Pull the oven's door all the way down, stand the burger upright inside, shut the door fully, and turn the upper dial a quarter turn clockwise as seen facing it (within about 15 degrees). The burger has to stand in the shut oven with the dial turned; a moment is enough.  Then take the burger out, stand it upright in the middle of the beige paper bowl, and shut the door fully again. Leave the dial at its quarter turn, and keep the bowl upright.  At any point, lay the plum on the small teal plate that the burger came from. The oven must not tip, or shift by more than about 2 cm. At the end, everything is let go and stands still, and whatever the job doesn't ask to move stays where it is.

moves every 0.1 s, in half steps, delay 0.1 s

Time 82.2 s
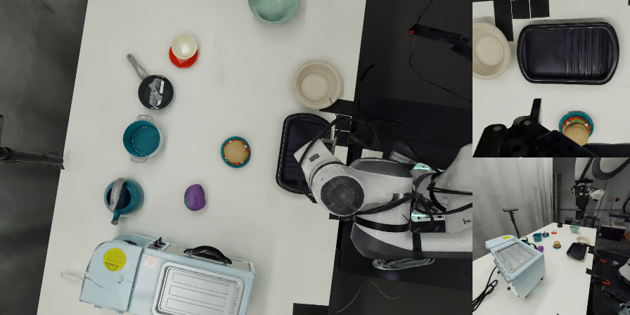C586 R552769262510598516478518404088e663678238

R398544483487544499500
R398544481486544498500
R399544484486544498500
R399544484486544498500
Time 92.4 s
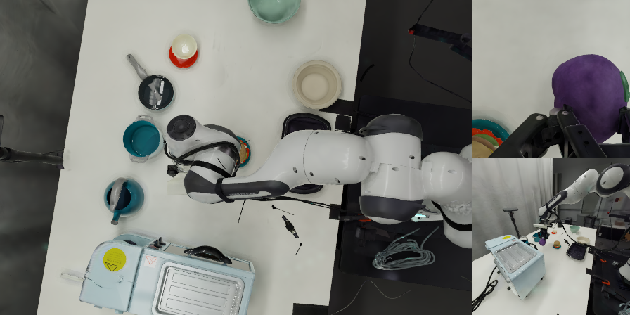C586 R473824259500594467400498495037e581714260

R497502587
R496502584
R495502582
R494506583
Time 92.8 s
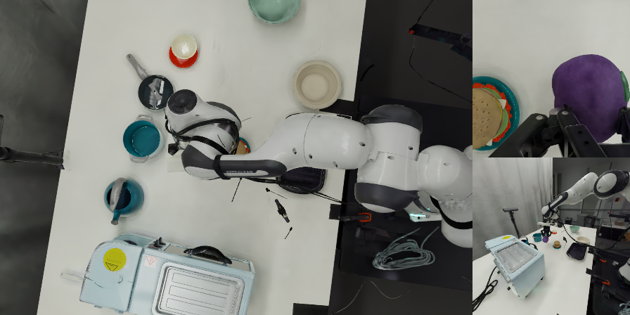C586 R473824271500594467400498495037e580716264

R494508583
R494530574
R494548565
R493564543
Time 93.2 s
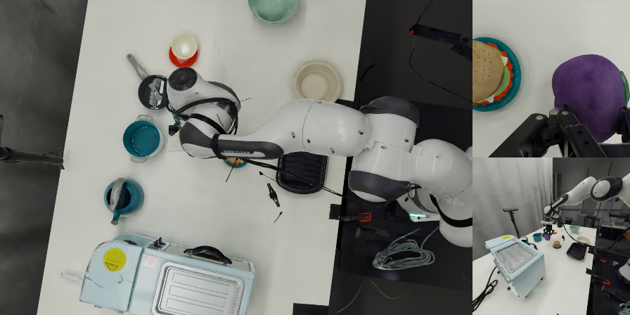C586 R473826284500594467400499495037e579721269

R494572528
R492562512
R489550504
R488534501
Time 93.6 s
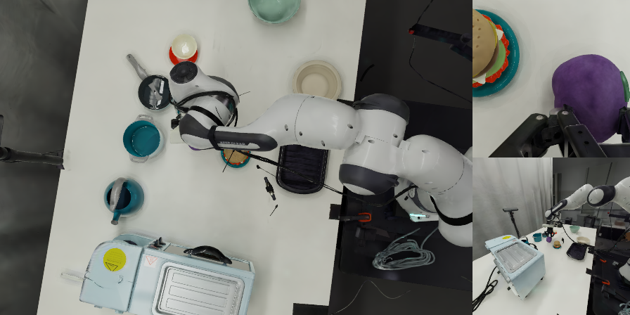C586 R474836289502594466400500495037e577728272

R487524500
R489514499
R489508499
R489504499500500500540
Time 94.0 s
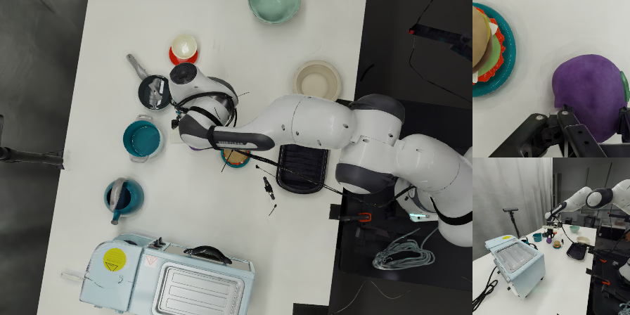C586 R474839289502594466400500494037e576730272

R490504498500500500540
R492504498500500500540
R492506498500500500535
R494504499500500500526
